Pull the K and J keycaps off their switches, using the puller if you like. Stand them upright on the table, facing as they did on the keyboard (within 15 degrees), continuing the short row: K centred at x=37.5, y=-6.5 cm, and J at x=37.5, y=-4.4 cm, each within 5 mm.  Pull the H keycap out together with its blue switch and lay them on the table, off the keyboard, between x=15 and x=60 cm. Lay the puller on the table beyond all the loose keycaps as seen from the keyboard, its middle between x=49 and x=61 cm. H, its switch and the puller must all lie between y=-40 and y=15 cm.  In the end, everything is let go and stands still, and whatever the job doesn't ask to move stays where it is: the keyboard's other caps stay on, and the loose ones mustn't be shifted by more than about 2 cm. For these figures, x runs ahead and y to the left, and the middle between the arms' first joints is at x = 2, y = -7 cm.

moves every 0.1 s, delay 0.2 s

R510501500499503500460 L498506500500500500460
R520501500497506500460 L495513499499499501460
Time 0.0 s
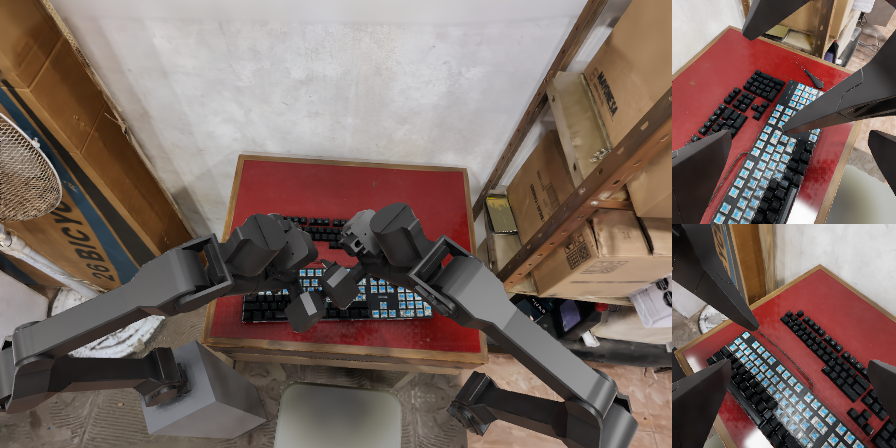C561 R505659330443563553568501573086 L499661320569565533543500410086

R539507501494513499467 L493524499495493503460
R550512501492518499488 L491530500491487505466
R559522502489524498507 L492538502487482507488
R561530503488526498500 L494541504485480507500
R559538504488528498500 L497544506483477509505
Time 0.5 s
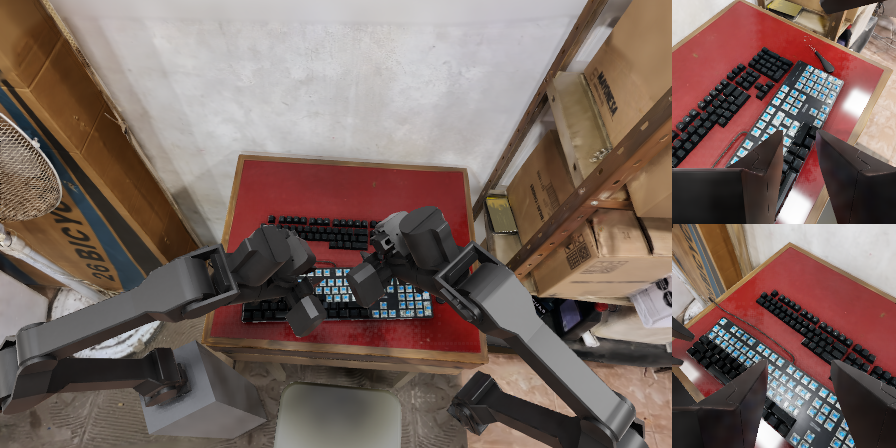C561 R521662329455569557581506558039 L496671319561571535553496415016

R556543504487529498500 L498544507482475510500
R551548505487529498500 L500543507482474510500
R548552505487530498500 L501542507482474510500
R542557505487529498500 L502542507482475510500
R538559504487529499500 L502542507482475509500
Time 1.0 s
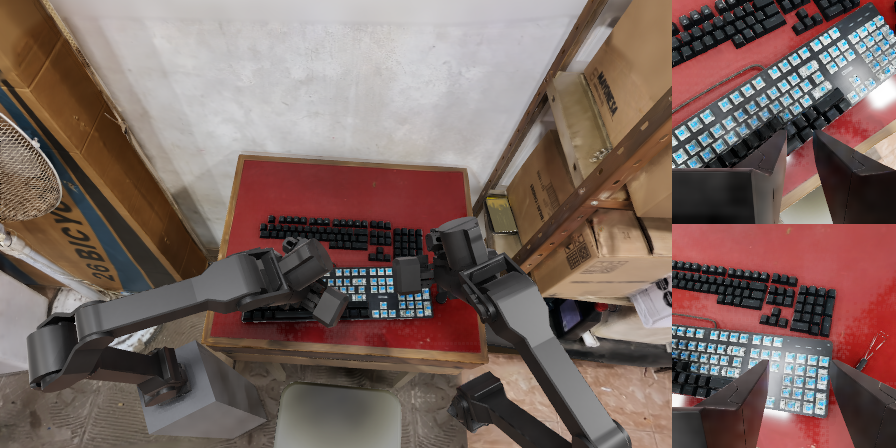C561 R550683331486583555599510510038 L494693322533589532584488447016

R531562504488527499500 L502542506483476509500
R526563503489525498500 L503541505484478508500
R517555502490521498500 L502534504486481507500
R511545501491519499500 L501529502488483506500
R504530501495511500500 L500519501493490504500
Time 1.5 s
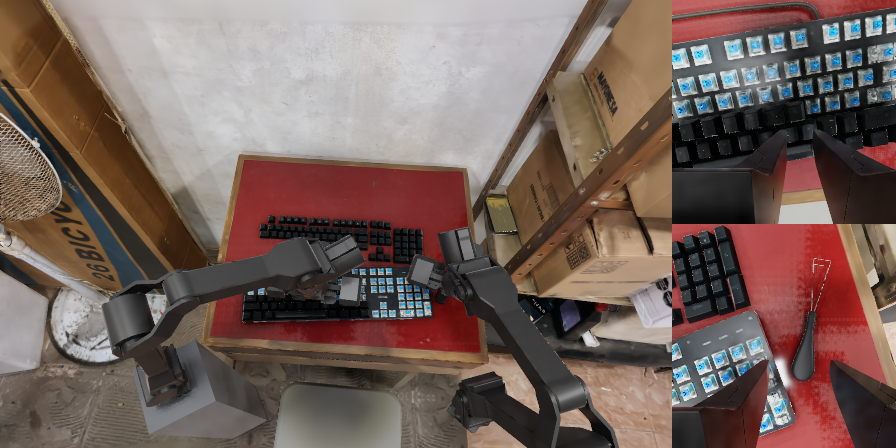C561 R566713332511592537593503463038 L495714325506599514599495489016

R502520500498505500500 L500512500497496501500
R501509500 L500505500
R500503500
hold
hold
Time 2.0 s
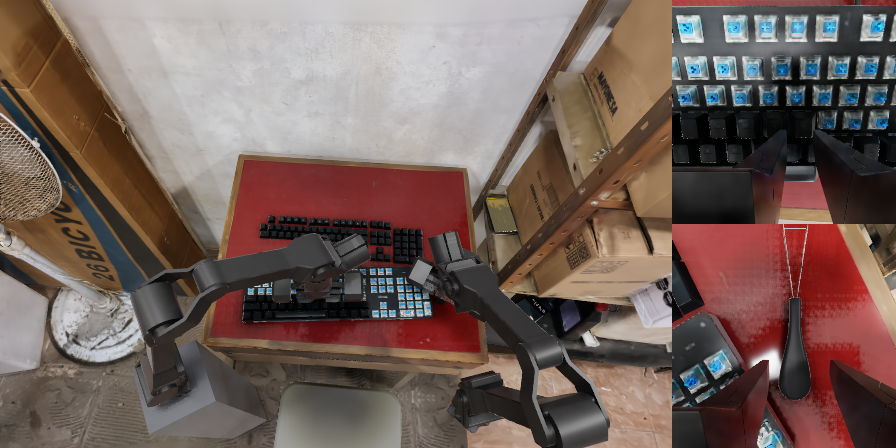C561 R568724332516594529587500450038 L495721326500600506600499502016

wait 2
R498504499 L502501501
R496508498 L503502503499499501500
R497511497 L502505502
R499510499 L501506502
R501508500 L500505501
R500506499 L500504500
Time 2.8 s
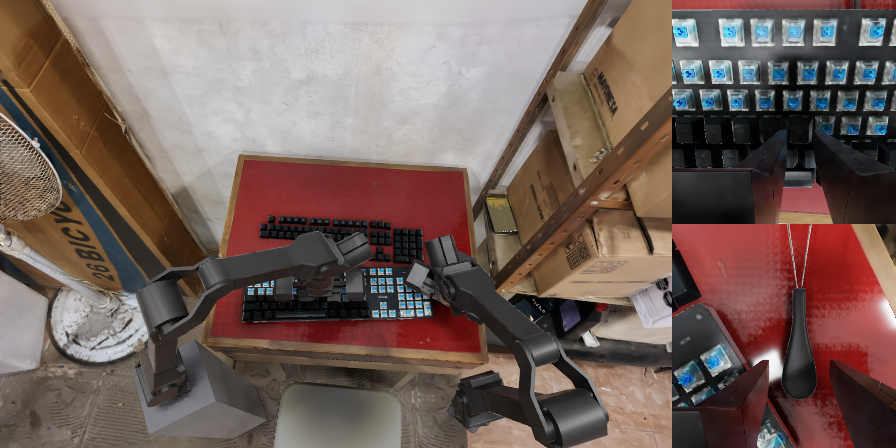C561 R567727331517594529587500450038 L495723327499600505600500503016

R500504499 L499503500
R500503499 L500502501
R501503499
R500502499
R500503498
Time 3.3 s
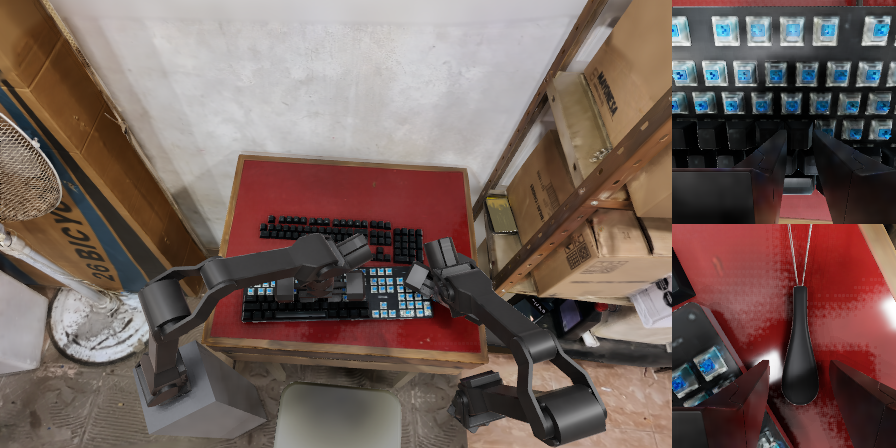C561 R567729331517594529587500450037 L496724327500600505600500503016

R500502499
R500503498
R501502499
R501503498
R500503498
R500500498499499500478 L500500499500500500493
R501497499500499500478 L500500500500500500493
R501498499500500500489
R500499500500500500495
R499491505500500500495 L500497500
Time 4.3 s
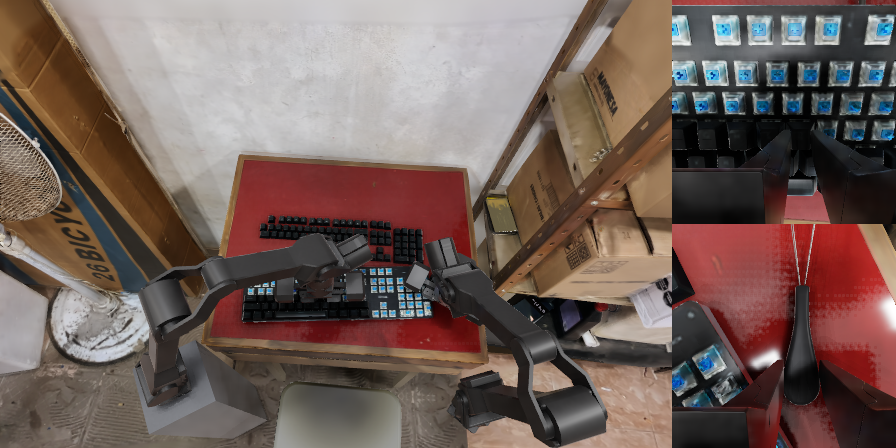C561 R567729331516594529587500451020 L495724327499600505600501503012

R498482509500500500495 L499493499
R494477526500496500505 L500488499
R491475541500491500500 L500485500
R487478557501486500500 L501486509
R486483562501483499500 L500490519499501500500
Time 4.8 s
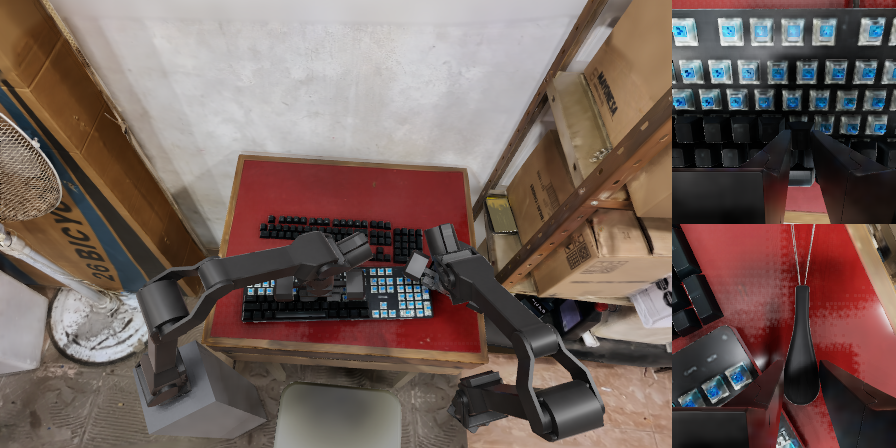C561 R566722338516594529589500453020 L495721327499600505600501503012

R485489566501481499500 L499494539499503500500
R485493567501480500500 L499499554498504500500
R485499566500480500500 L499503562498503500500
R485501566501480500500 L500505562499503500500
R487506555501481500500 L500506546499504500500
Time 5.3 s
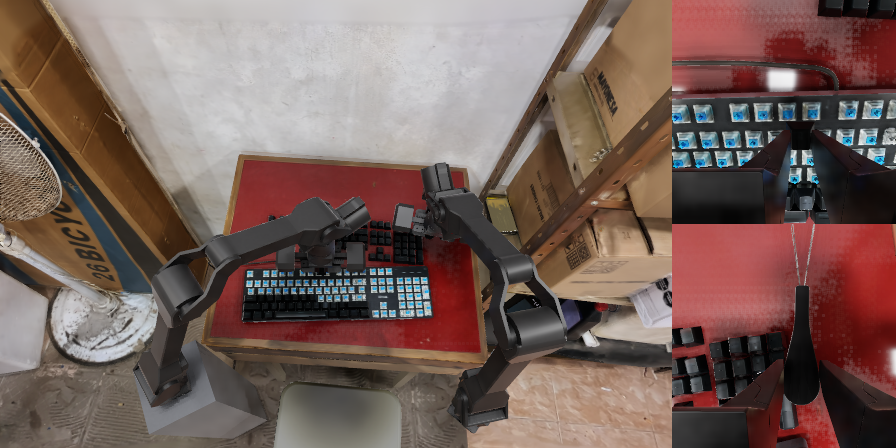C561 R559716370506594534598500483020 L496719344500600503600500499012

R490510543501483500500 L500505533499504500500
R494513525500487499500 L500506518
R497512513500491499500 L500504511
R499506505500496500500 L500502504
R500501502
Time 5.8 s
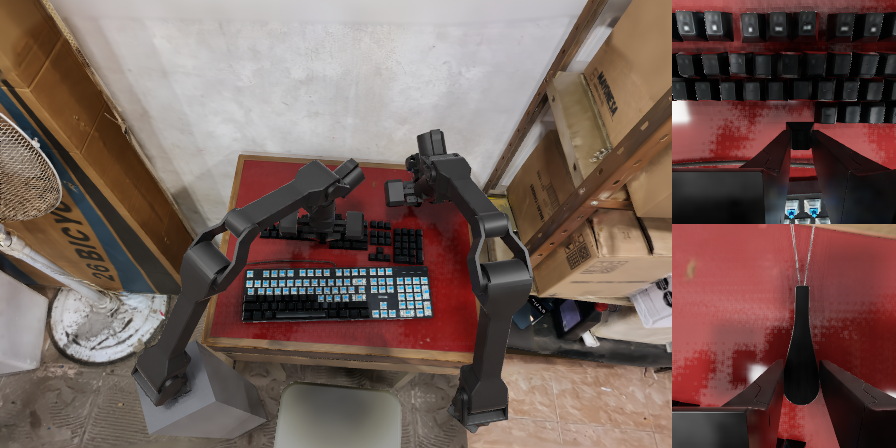C561 R555721391496594535599500511020 L496722362500600501600500495012

hold
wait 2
R500505500 L502505499
R500510500 L502511498
R500512499 L502514499
R500510500 L501514499
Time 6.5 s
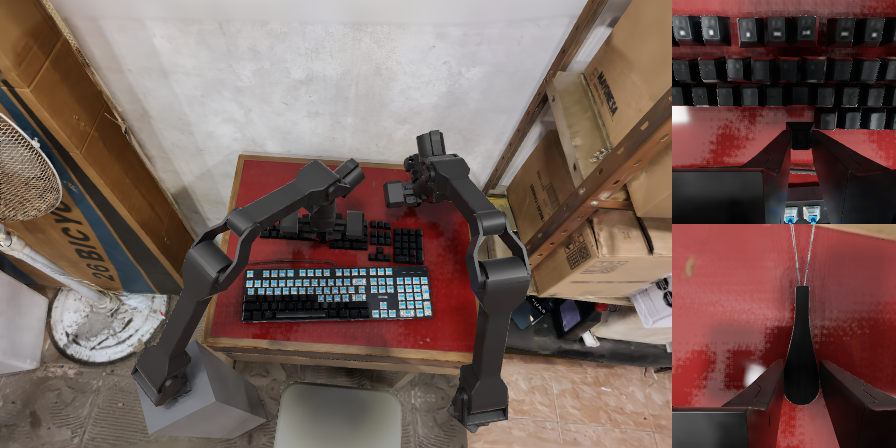C561 R555723392495594535599500513020 L496723363500600501600500495012

R500508500 L500511500
R500506499 L500508500
R500505499 L500505501
R500504499 L500503500
R499502500
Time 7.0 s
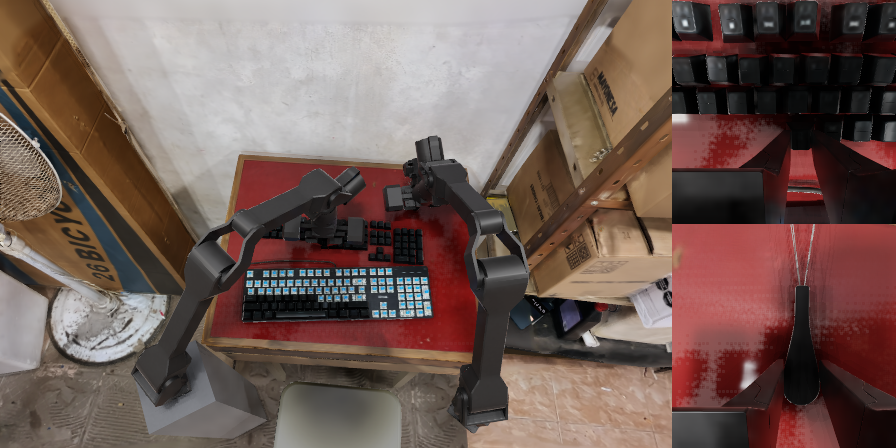C561 R555727392495594535599500513020 L497729362500600501600500494012

hold
hold
hold
R500500500500500500519 L500500501499500500505
R499500500500500500519 L500500500499500500505
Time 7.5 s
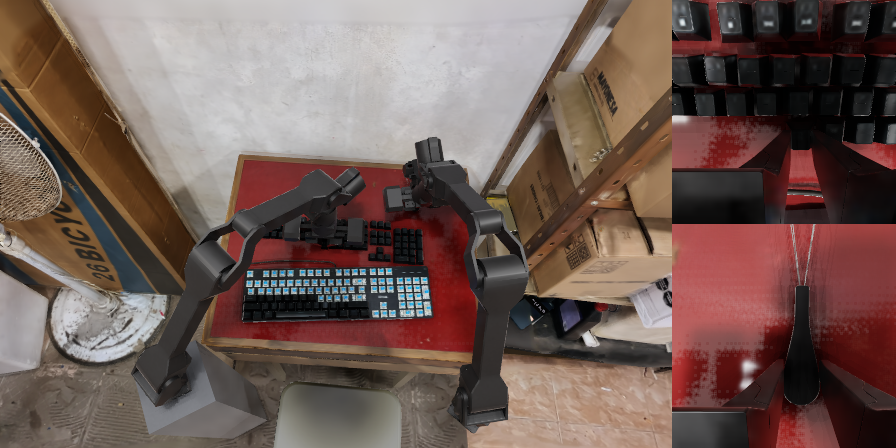C561 R555727392495594535599500513020 L497729362500600501600500494012

R500501500500500500512 L500500500
hold
hold
hold
hold
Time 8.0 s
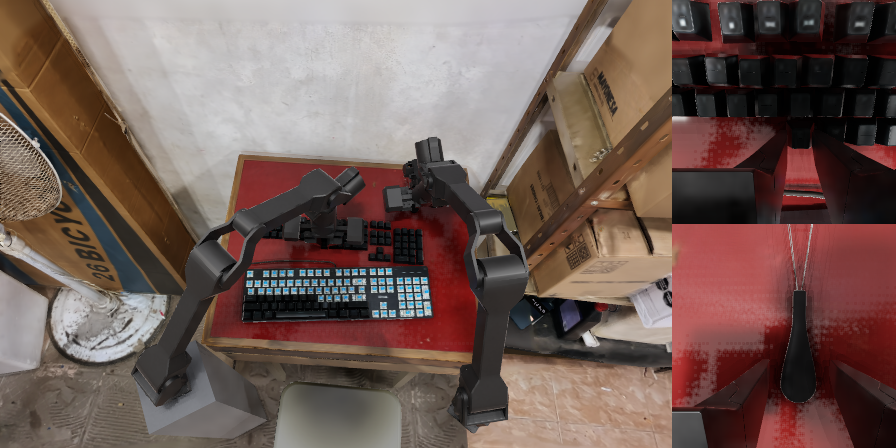C561 R555727392495594535599500513037 L497730362500600500600500495015

hold
R500494500 L500497499
R500491499 L500492500
R500483498 L499485495
R502478497 L499479490501499500500
R503474494 L496479475502498500500
R504474491 L494482462501497500500
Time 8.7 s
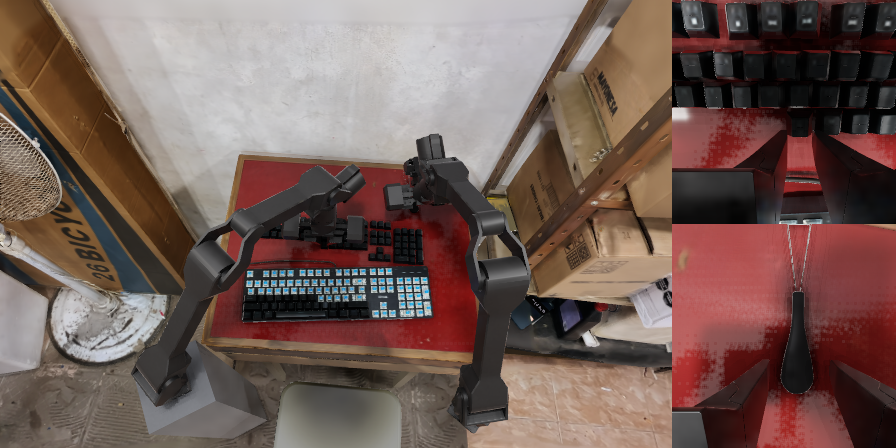C561 R555723392495594535599500513037 L497725361500600500600500495015

R505474487 L493488456501497500500
R506476483 L493493454501497500500
R506482484 L492500454502497500500
R505487487 L493503454502497499500
R503492491 L494506462
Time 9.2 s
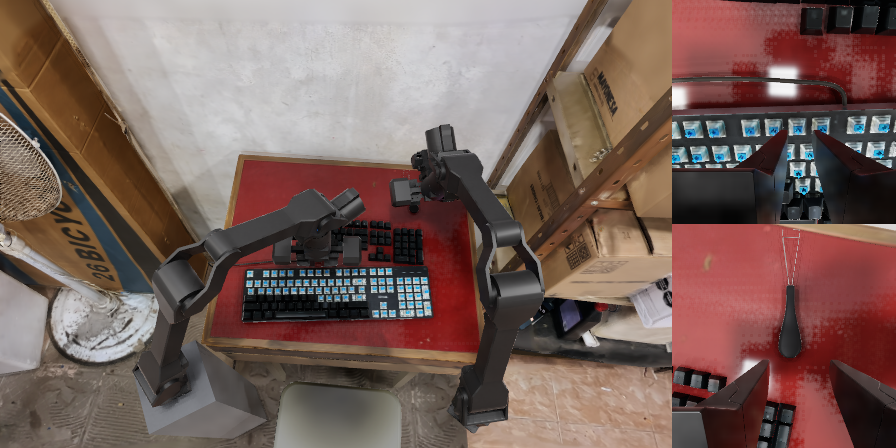C561 R557710386495594535599500513037 L493718342499600502600501499015

R502494493 L495507471501498500500
R501498496 L497508484
L498508492
L500504498
hold
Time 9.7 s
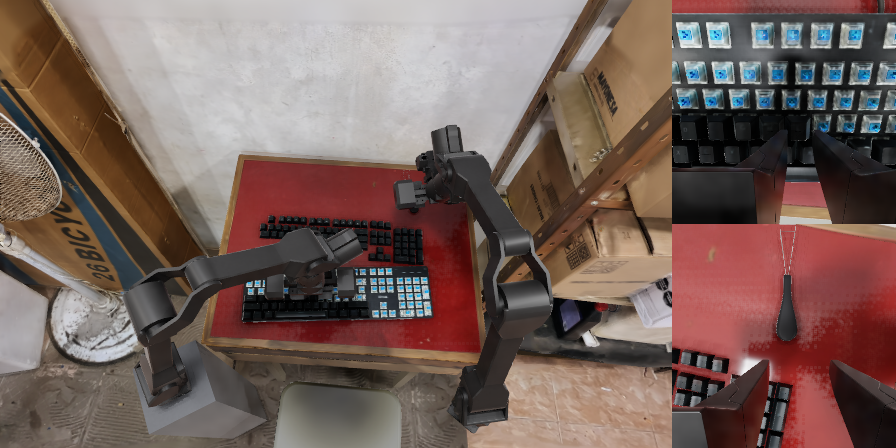C561 R558707382495594535599500513037 L491721327499600504600500503015

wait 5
L500503500
L500505500
L500507500
L500506501
L500504500
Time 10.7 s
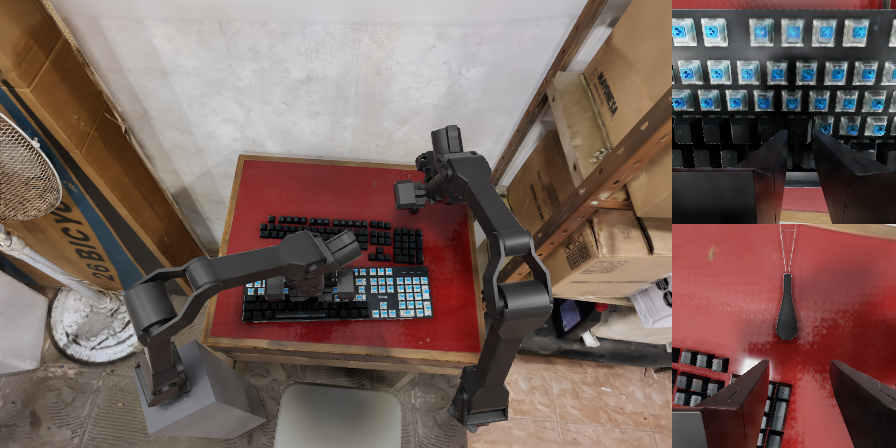C561 R558707382495594535599500513037 L491723327500600505600500503015

L500503500
hold
hold
hold
hold
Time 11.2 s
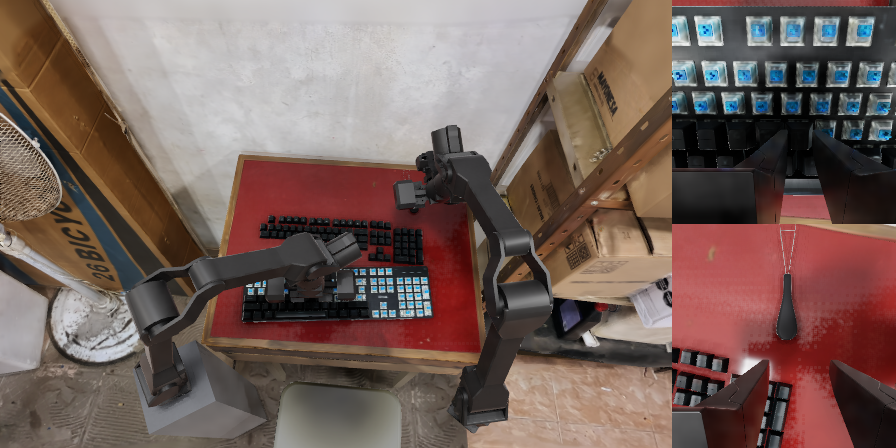C561 R558707382495594535599500513037 L491724327500600505600500503015

hold
L500500500500500500494
L499500500500500500493
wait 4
L500496500
L500493500
L500489500
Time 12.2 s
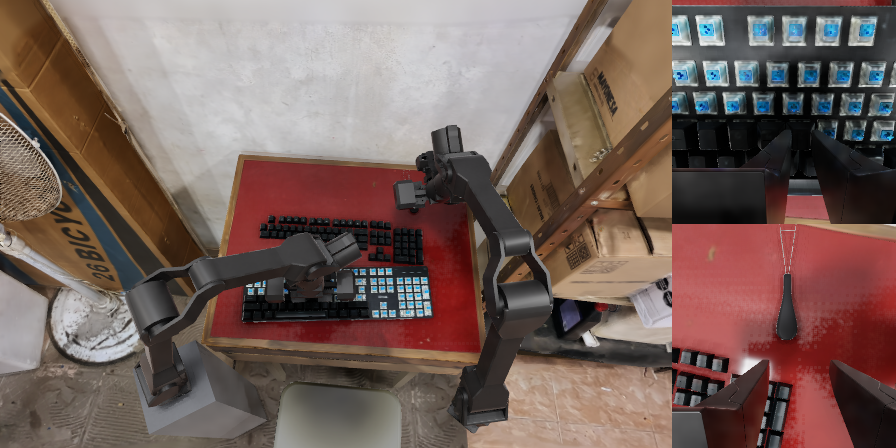C561 R558707382495594535599500513037 L491724327500600505600500503011

L500485499
L500487509500501500500
L500490519500502500500
L499495540499503500500
L500498554498503500500
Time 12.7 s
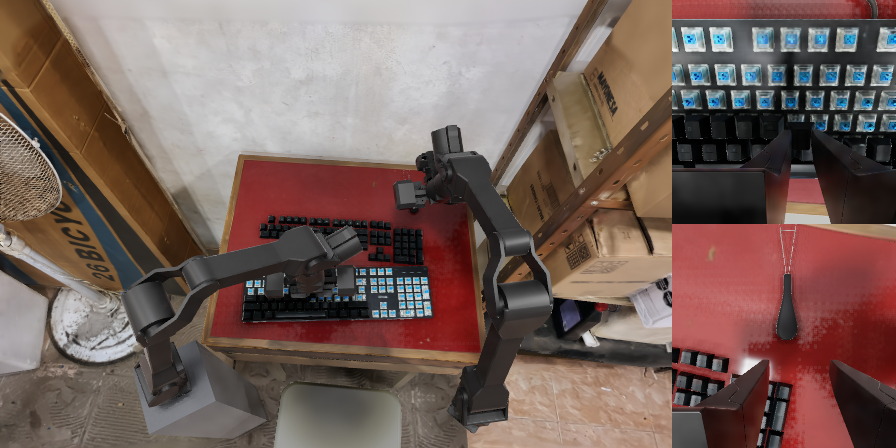C561 R558707382495594535599500513037 L491719329500600505600500502011

L500502561498503500500
L500505561499503500500
L500506547499503501500
L500506534499503501500
L501505518
